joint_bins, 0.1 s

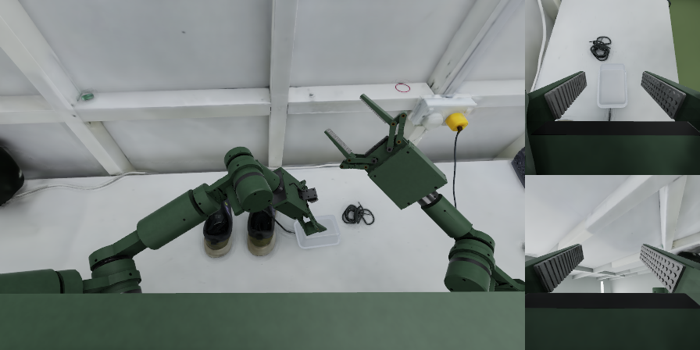R joints 95 -65 49 116 34 8 -72, 500 -162 453, 66 67 34, -14 55 -82, 84. L joints -112 -118 150 -76 -18 75 17, 432 -161 142, 6 -59 -80, -99 -12 1, 83. Torso joints 228. Base. Head 0 55. Camera 115 -1 787, 58 0 -82, 0 -100 0

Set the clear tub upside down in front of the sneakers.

128 128 128 128 128 128 128 255 126 129 127 121 127 135 126 255 128 128 128 128 128 128
